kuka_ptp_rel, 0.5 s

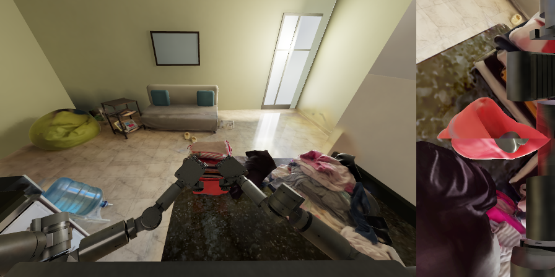R joints -82 91 -144 105 132 33 23, 513 -99 167, 28 -10 -96, -96 -5 -27, 0, tips -60 -82 122, -61 -97 121, -32 -87 82, -6 -90 64. L joints -120 -82 -25 76 -97 27 -86, 516 58 170, 29 8 -95, 95 -16 27, 0, tips -58 97 113, -56 112 111, -22 98 91, -11 105 33. Torso joints 129. Base. Camera 50 1 723, 83 -1 -56, -1 -100 0

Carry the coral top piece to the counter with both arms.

R: PTP_REL {A1 -5.77, A2 0.62, A3 -0.13, A4 1.45, A5 -5.24, A6 -1.98, A7 0.47}
L: PTP_REL {A1 2.67, A2 0.72, A3 2.34, A4 0.06, A5 4.90, A6 3.06, A7 -3.79}
